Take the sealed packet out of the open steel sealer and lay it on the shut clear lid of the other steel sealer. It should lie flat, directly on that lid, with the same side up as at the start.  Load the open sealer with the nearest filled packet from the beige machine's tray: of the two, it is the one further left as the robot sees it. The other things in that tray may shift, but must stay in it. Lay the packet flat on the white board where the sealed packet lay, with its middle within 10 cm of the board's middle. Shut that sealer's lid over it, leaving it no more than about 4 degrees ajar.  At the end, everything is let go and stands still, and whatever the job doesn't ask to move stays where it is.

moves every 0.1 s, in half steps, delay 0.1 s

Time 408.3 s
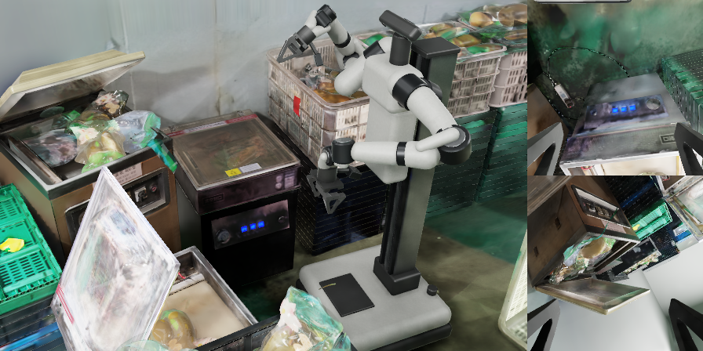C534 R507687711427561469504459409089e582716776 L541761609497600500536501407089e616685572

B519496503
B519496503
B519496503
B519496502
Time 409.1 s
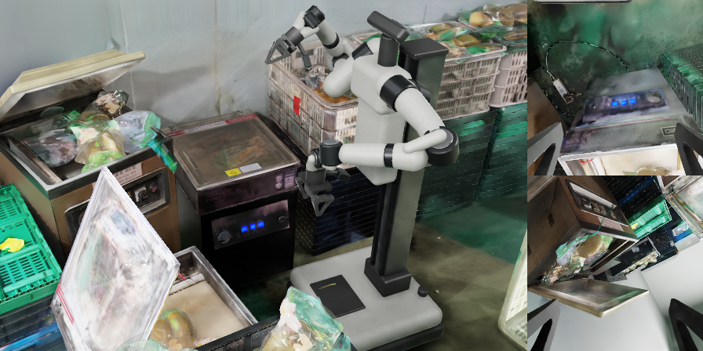C534 R498687707427561469505459409089e572716774 L532761606497600500537501407089e608685570

B519496503
B519496502
B519496502
B519496502
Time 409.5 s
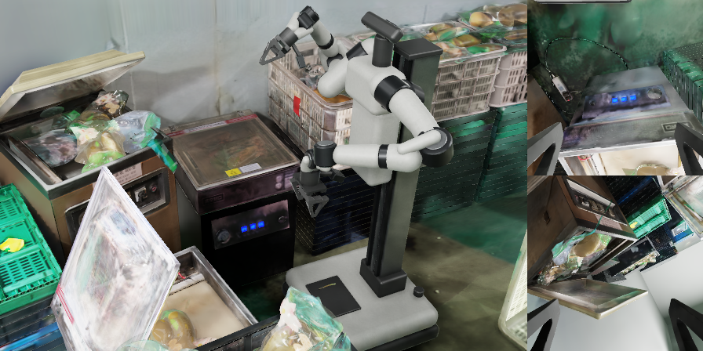C534 R492687706427561468506459409089e566716772 L527761604497600500538501407089e603685569

B519497503
B519497503
B519497503
B519496503
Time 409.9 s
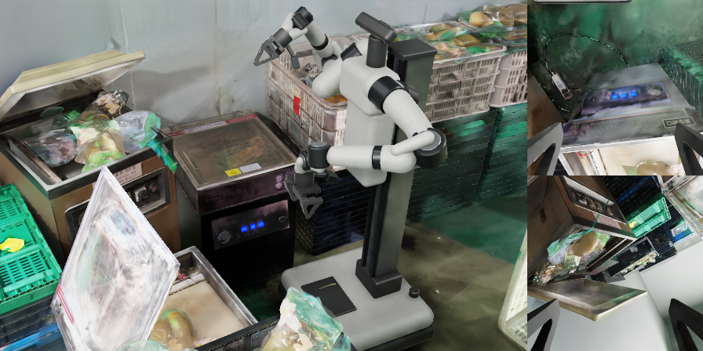C534 R487687704428561468506459409089e561716771 L523761603497600500538501408089e599685568

B519496502
B519496502
B519496502
B519496503
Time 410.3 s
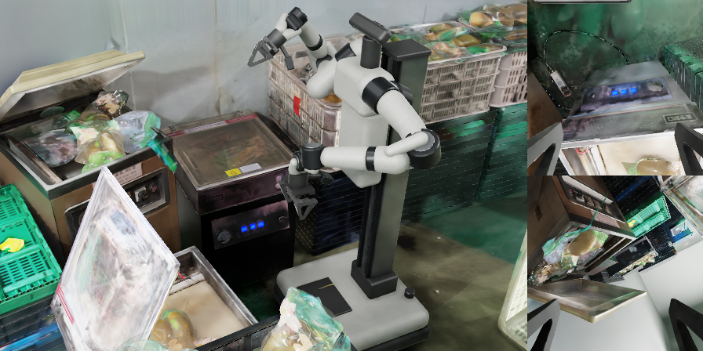C534 R483687702428561467507459409089e556716770 L519761601497600500539501408089e595685567

B519496503
B519496503
B519496503
B519496502
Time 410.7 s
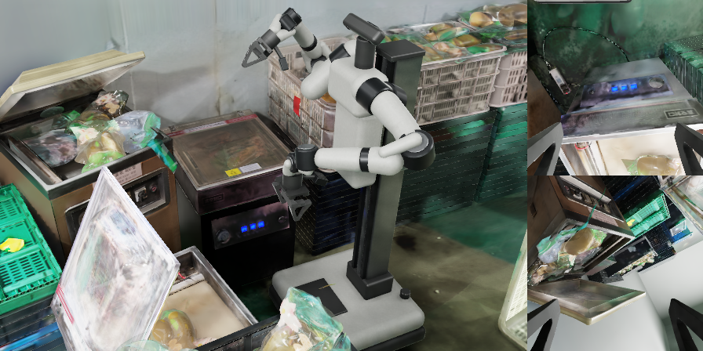C534 R478687701428561467507459409089e551716769 L515761600497600500539501408089e591685566

B519496502
B519496502
B519496503
B519496503
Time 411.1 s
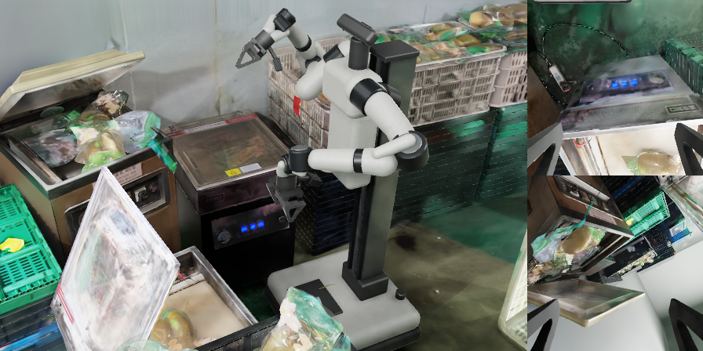C534 R473687699428561467508459409089e545716767 L510761598497600500540501408089e587685565

B519496503
B518496503
B518496502
B518496502
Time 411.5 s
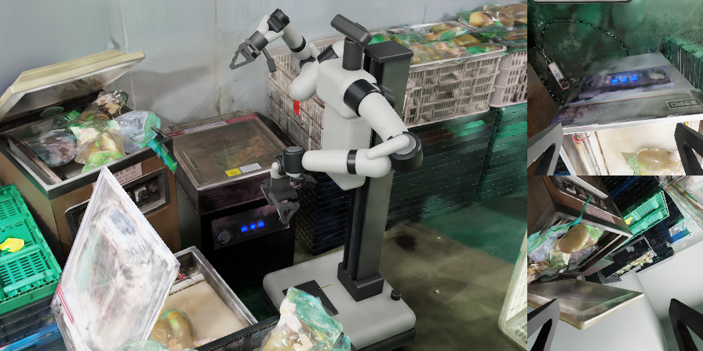C534 R468687697428561466508459409089e540716766 L506761597497600500540501409089e583685564

B519497502
B519497502
B519496503
B519496503
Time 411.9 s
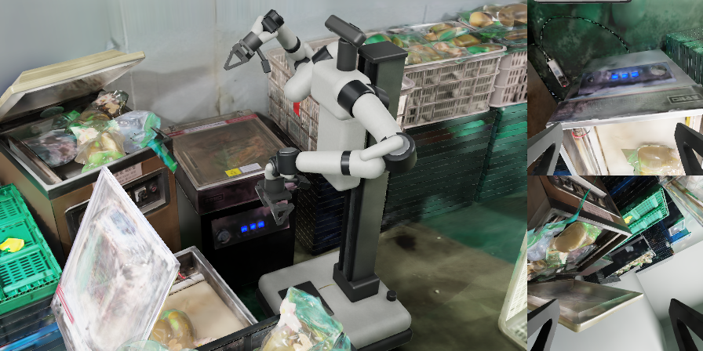C534 R464687695429561466509459409089e535716765 L502761595497600500541501409089e579685563

B519496503
B519496502
B519496502
B519496502
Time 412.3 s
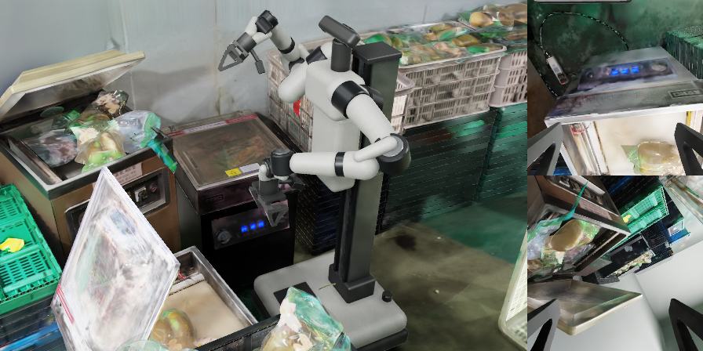C534 R459687694429561465509459409089e530716763 L497761594497600500541501409089e575685562

B519496503
B519496503
B519496503
B519496503
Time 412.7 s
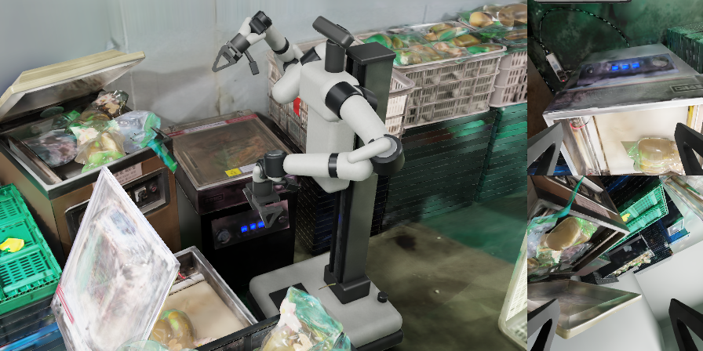C534 R454687692429561465510459409089e525716762 L493761592497600500542501409089e571685560

B519496502
B519496502
B519496502
B519496503
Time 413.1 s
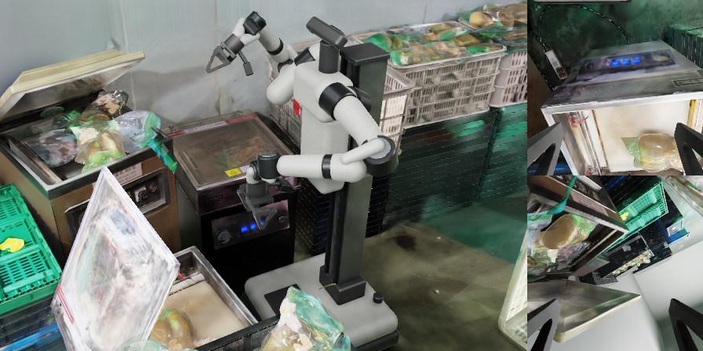C534 R449687690429561465510459409089e519716760 L489761590497600500542501409089e566685559

B519496503
B519496503
B514497502
B509498501
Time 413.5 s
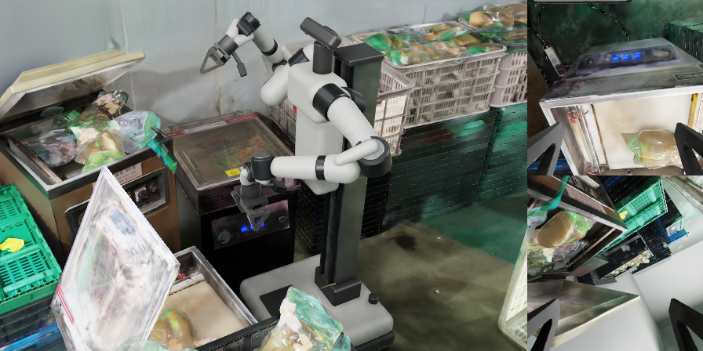C534 R444687688429561464511459409089e514716759 L485761589497600500543501410089e563685558

hold
hold
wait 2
L498502495501496503500
L497504492501492507500
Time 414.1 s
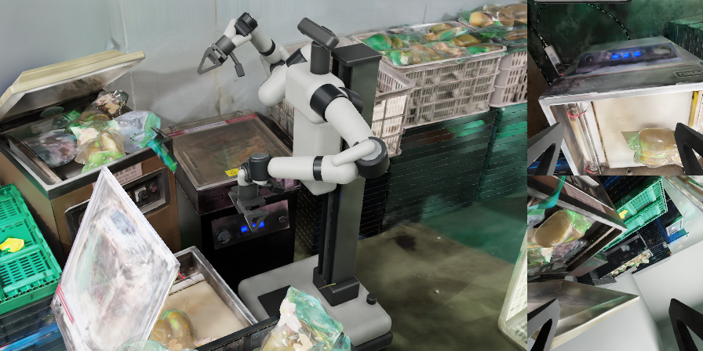C534 R443687687429561464511459409089e513716758 L483761588496600500543502410089e562685558

L492512480500482513500
L490516471502476519500
L488524461502468523500
L488528456502464528500
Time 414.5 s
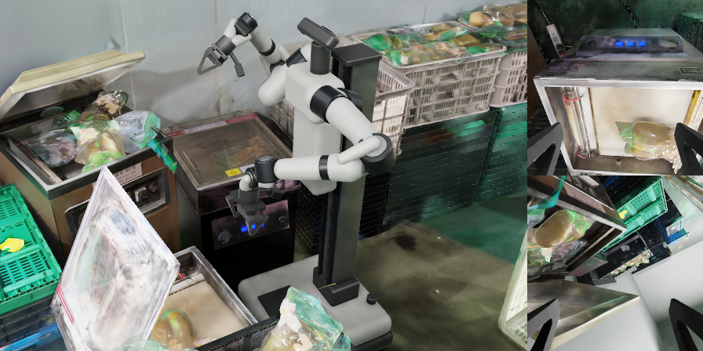C534 R443687687429561464511459409089e513716758 L480763584485599500555509417089e565682558

L489530455501462529500e523468511
L492532456502462528500
L486524455503462530500
L479520443500460531500
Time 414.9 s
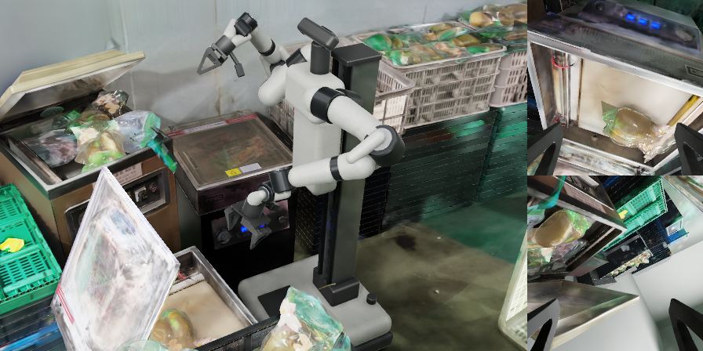C534 R443687687429561464511459409089e513716758 L475768574461592493573527437089e570678560

L494536457505462527500
L492536456504462529500
L489532453502462528500
L490534457504462529500
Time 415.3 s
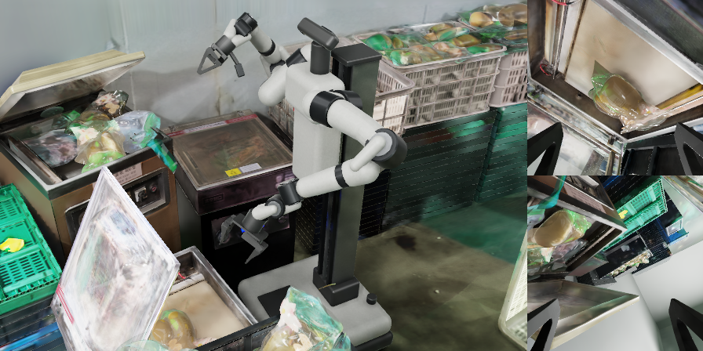C534 R443687687429561464511459409089e513716758 L473773565448584483580541457089e571681560

L487534463506462529500
L487534463506462529500e482552500
L485534462506462529500e479558503
L475524459502464532500
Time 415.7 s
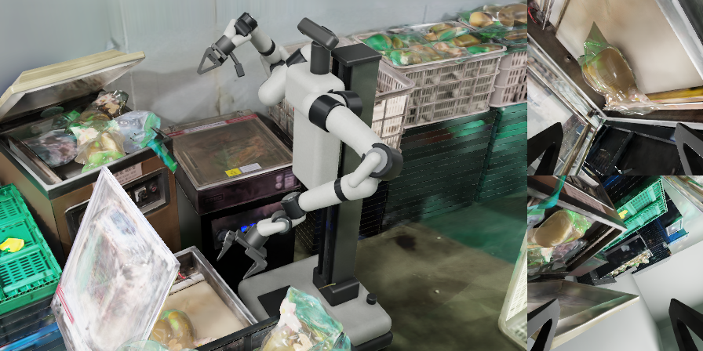C534 R443687687429561464511459409089e513716758 L472781556439573469579558481089e569692560

L468514456501462536500
L482532464505462531500
L489540463507462528500
L485532462505462531500
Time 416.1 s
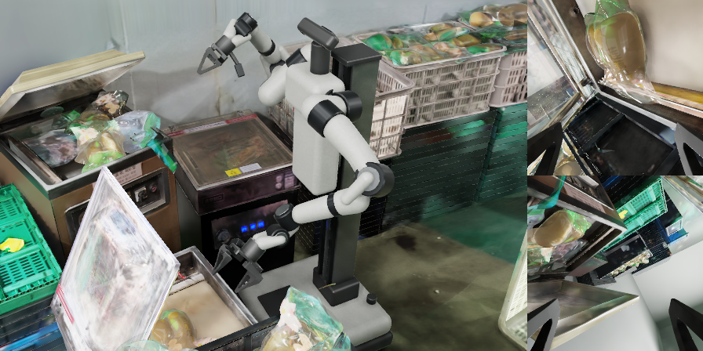C534 R443687687429561464511459409089e513716758 L467784546434558452566575501089e566706561

L483530461505462531500
L487536463506460529500
L487536463505460531500
L485534466505462531500
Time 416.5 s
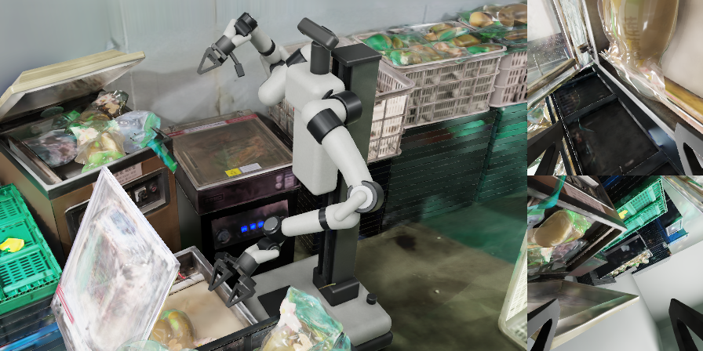C534 R443687687429561464511459409089e513716758 L463789535439542433541589519089e562726569

L489534472507466528500
L492530476507470523500e480586573
L493520483504480515500e489568564
L496522498505488509500
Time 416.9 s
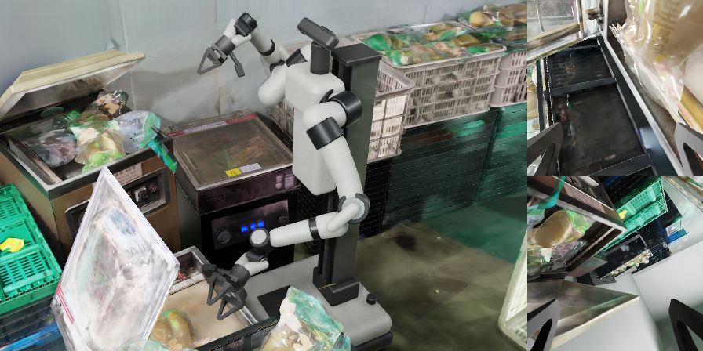C534 R443687687429561464511459409089e513716758 L460792528447533422520594526089e558740579

L498520508505494503500
L503506499
hold
L502498496
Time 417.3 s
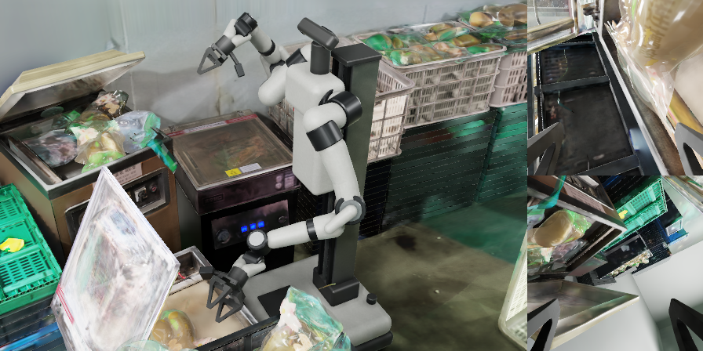C534 R443687687429561464511459409089e513716758 L460795529449535422519594530089e557744583

L502498496
L502498496
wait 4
L499506497
L497512496
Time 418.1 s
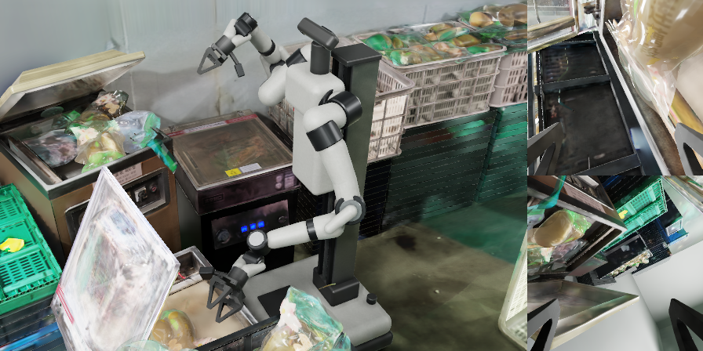C534 R443687687429561464511459409089e513716758 L460796529449535421519594530089e556745584

L495530493
L489540490e478530541
L486540487499500502500e473534547
L488546497
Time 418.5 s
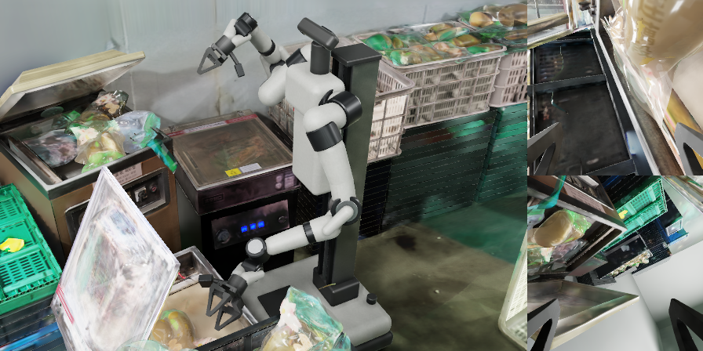C534 R443687687429561464511459409089e513716758 L459800525450533420518594527089e553747587

L489548504
L486526491
L477502478e468508520
L476498477e465508521
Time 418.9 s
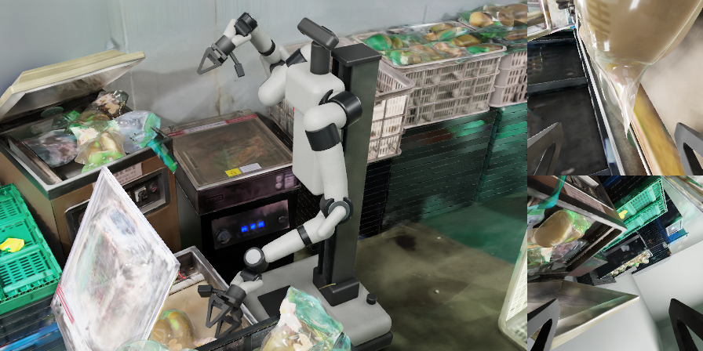C534 R443687687429561464511459409089e513716758 L458809524450535421519594529089e548750592

L477508482
L479514483
L477502473
L471488468
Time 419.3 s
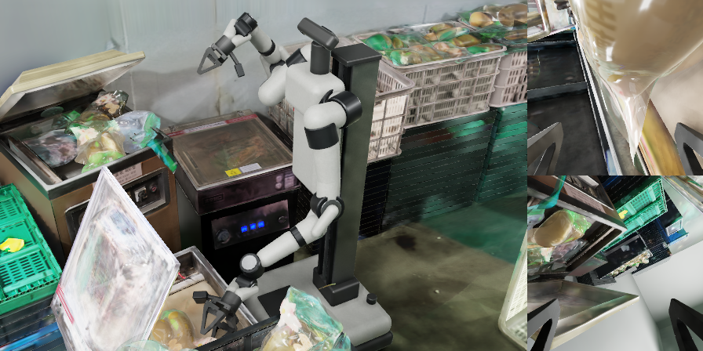C534 R443687687429561464511459409089e513716758 L455811519450536421519593530089e541750594

L475490479498502504489e460494510
L484498488498502504489e468500516
L490512502502500501475
L495518511503502499481
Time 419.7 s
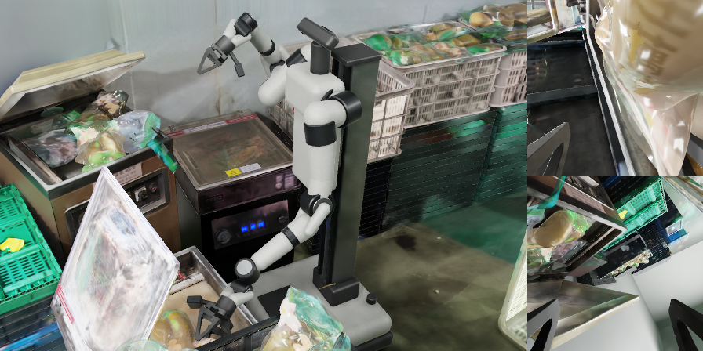C534 R443687687429561464511459409089e513716758 L452810514450534420517594529073e534748594

L495506506499502502472
L496502500497502501482
L496508503500502500471
L496506505499502502481e485504517
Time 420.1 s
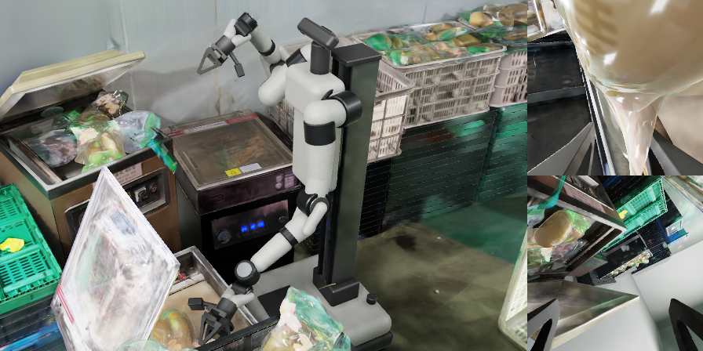C534 R443687687429561464511459409089e513716758 L453813516450535421518594530033e532748595

L495502502499502502472e486506520
L497508507500500500480
L497508507500502500484
L495506506500502500485
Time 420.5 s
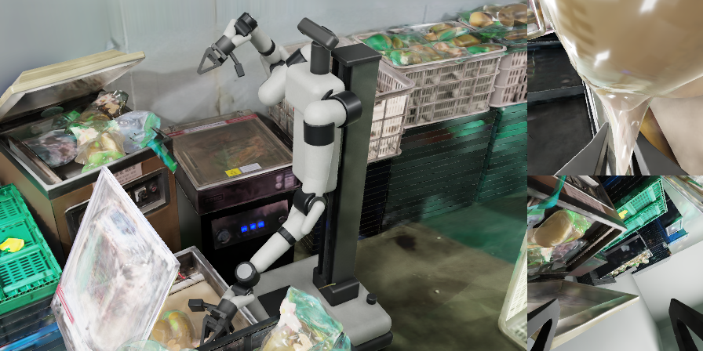C534 R443687687429561464511459409089e513716758 L453814516450534420517594529015e530748597

L495504506500502500485
L497504505
L497504505
L496502505
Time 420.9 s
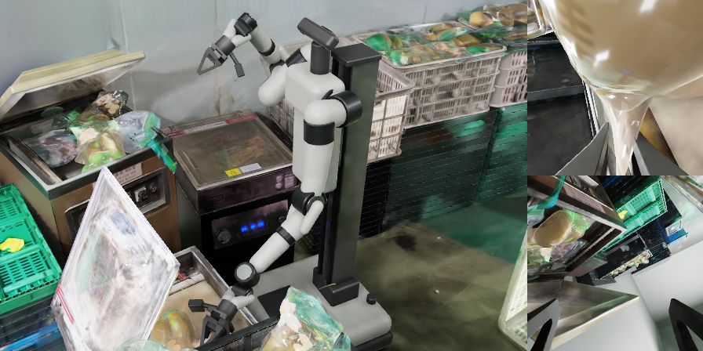C534 R443687687429561464511459409089e512716758 L453814516450534420517594529015e529748597

L496502505
L498502504e503506508
L498502504e503506508
L497502505
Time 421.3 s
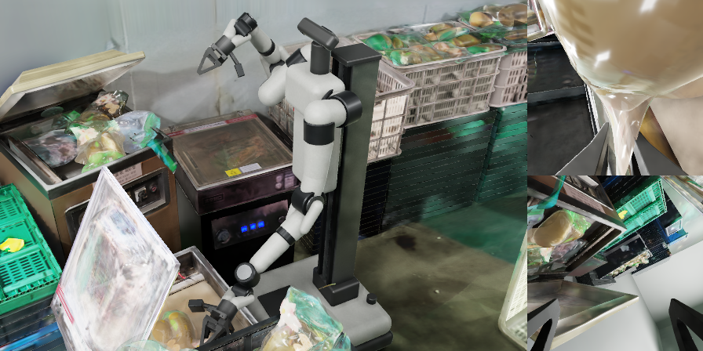C534 R443687687429561464511459409089e512716758 L453814515450533420517594528015e529748598

L501504503
L501504503
hold
L501492503
L501482503
L502456505501504498490
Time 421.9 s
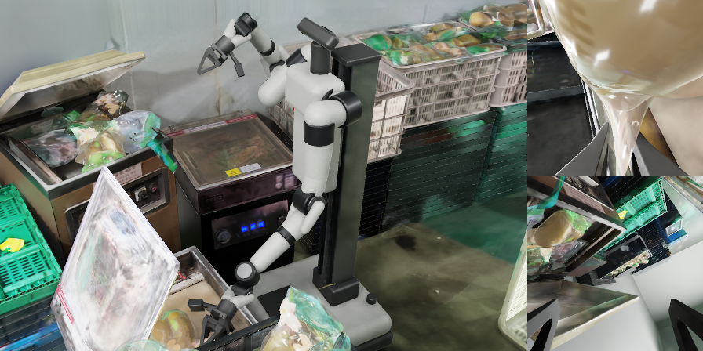C534 R443687687429561464511459409089e512716758 L453814517450535421517594531015e533750599

L502432501
L509414509494510504490
L512402512488514506490
L513402520487518505490
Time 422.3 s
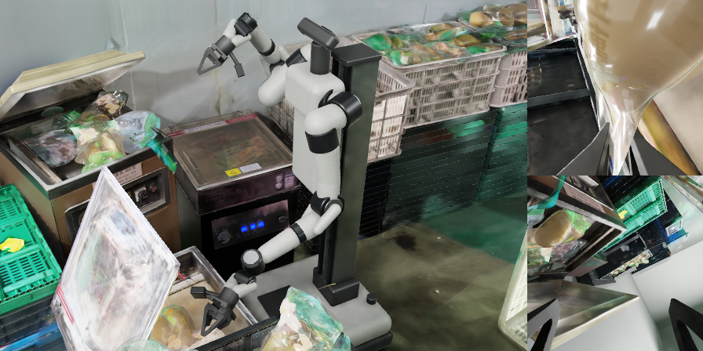C534 R443687687429561464511459409089e512716758 L454806521446539425521592533014e545755602

L512414526488520506490
L507434517490516506490e552502503
L503448508493510505490e530500503
L500458491493502505490
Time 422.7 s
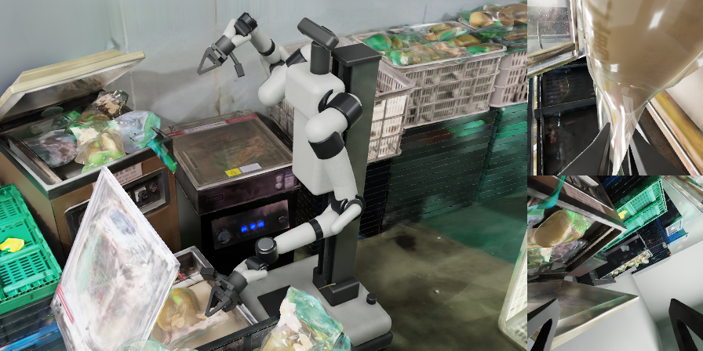C534 R443687687429561464511459409089e512716758 L457796529437538432524593529013e559756603

L494456484490500506490
L492460480490500506490
L492460480490500506490
L492460480490500506490
L492460480490500506490
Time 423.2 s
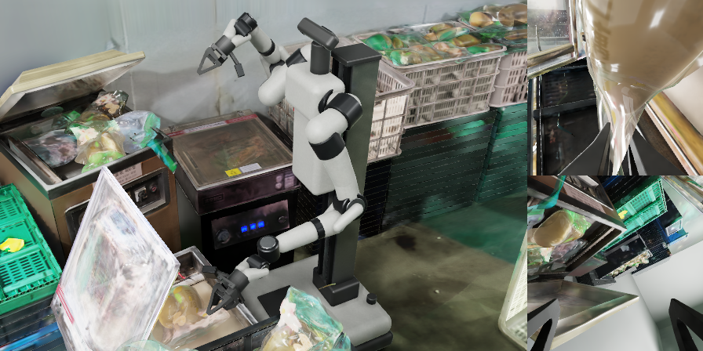C534 R443687687429561464511459409089e512716758 L457796529437537432524593529013e560756604

L490462484490500506490
L491472491494500504490
L497488496
hold
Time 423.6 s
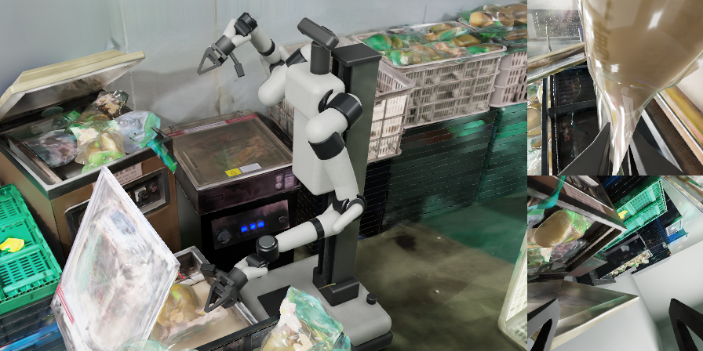C534 R443687687429561464511459409089e512716758 L456791527436533431521594525013e560756603

hold
hold
L502498505500504500490
L500496513500510500490
L500490533502524501490
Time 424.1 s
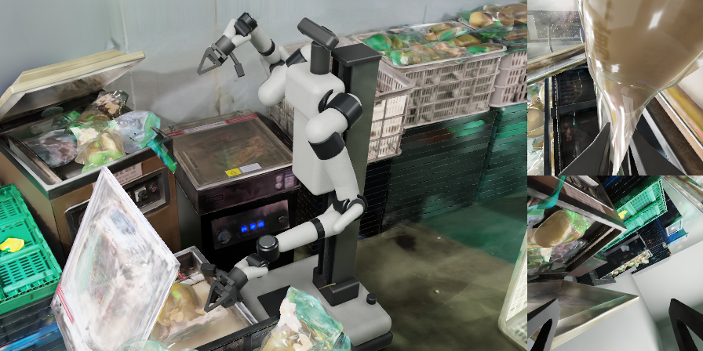C534 R443687687429561464511459409089e512716758 L456790528434532432522595523013e563756602

L498486550502534501490
L500484564500544500490
L501484572500548500490
L501480576501552503490
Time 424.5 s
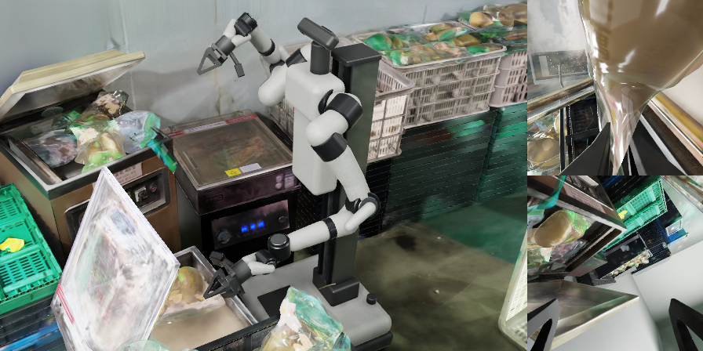C534 R443687687429561464511459409089e512716758 L455786537419531450526595517013e570753599

L501476576501552503490
L500478578499550502490
L501480580502550501490
L502484588502552501490
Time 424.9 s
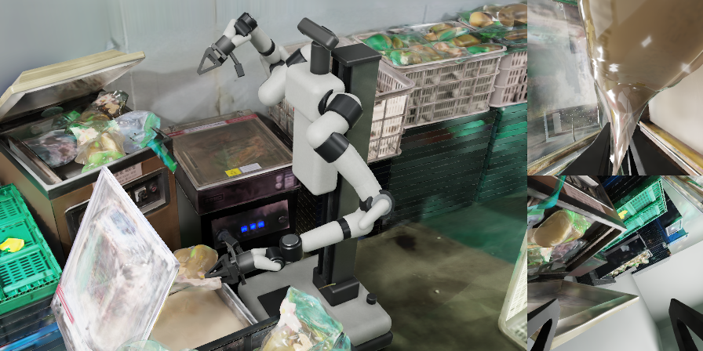C534 R443687687429561464511459409089e512716758 L454780555405530487529596504012e578746590

L503484590501552503490
L501486594504550502490
L499490598504550500490
L502496606504550500490
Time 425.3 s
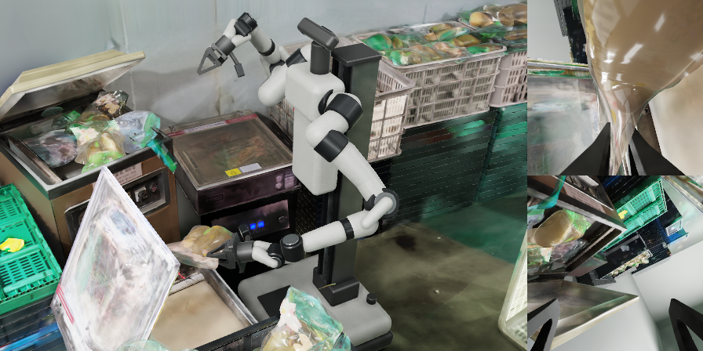C534 R443687687429561464511459409089e512716758 L454777571406529518528596494012e578740583

L504498606502550501490
L502498610502550501490
L501498612503550499490
L498494615504546500490
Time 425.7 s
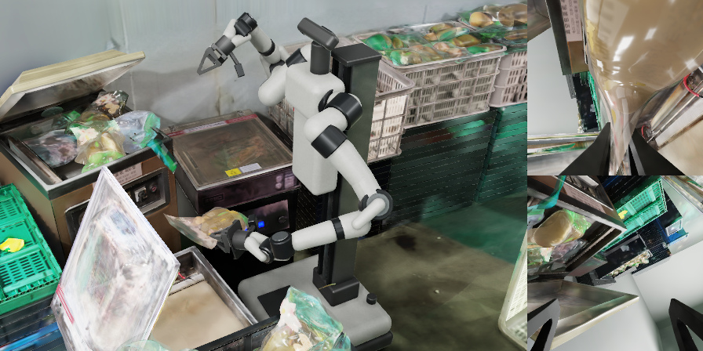C534 R443687687429561464511459409089e512716758 L456778594420530551525595483012e572738579

L495490615505544503490
L493492619506540501490
L492494623506536501490
L491494629506530501490e450532534
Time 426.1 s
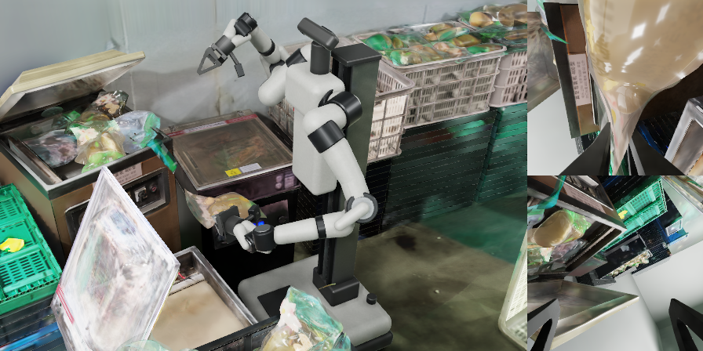C534 R443687687429561464511459409089e512716758 L455777620442530575517595476012e561741580

L490496631504528500490
L492496636505524498490
L489496637505520498490
L487494638505518498490
